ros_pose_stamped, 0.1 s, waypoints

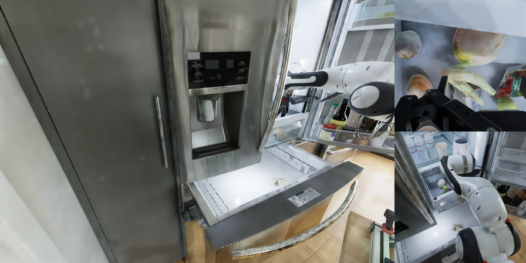R 606 -489 368, 5 3 -100, 20 98 4, 89. Camera 278 554 768, 65 -62 -43, -70 -72 -2
pose: {position: {x: 0.6064, y: -0.4894, z: 0.3675}, orientation: {x: 0.103, y: 0.994, z: 0.020, w: 0.026}}
gripper: {position: 0.0886}

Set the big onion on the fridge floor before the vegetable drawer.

pose: {position: {x: 0.5955, y: -0.4886, z: 0.3532}, orientation: {x: 0.188, y: 0.982, z: 0.017, w: 0.004}}
gripper: {position: 0.0881}
